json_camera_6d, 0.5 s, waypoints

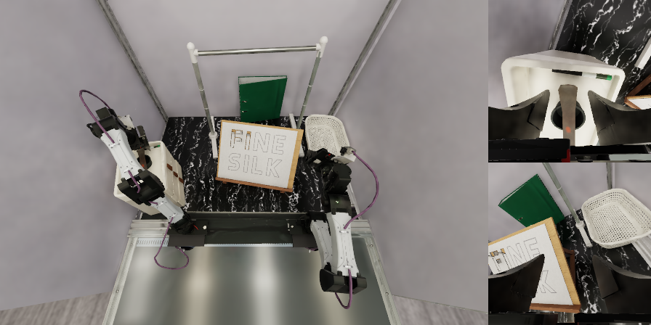R 333 -31 793, 12 -78 62, 90 35 26, 85. L -492 -58 843, -15 11 98, 91 -36 18, 69. Camera 959, -2 -51 -86
{"right": {"position": [0.333, -0.031, 0.793], "rotation": [0.416, -0.524, -0.743, 0.901, 0.347, 0.259], "gripper": 0.085}, "left": {"position": [-0.492, -0.058, 0.843], "rotation": [-0.378, -0.925, 0.050, 0.914, -0.363, 0.183], "gripper": 0.069}}

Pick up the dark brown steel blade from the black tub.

{"right": {"position": [0.333, -0.031, 0.793], "rotation": [0.416, -0.524, -0.743, 0.901, 0.347, 0.259], "gripper": 0.085}, "left": {"position": [-0.494, -0.055, 0.850], "rotation": [-0.378, -0.924, 0.050, 0.913, -0.364, 0.183], "gripper": 0.069}}
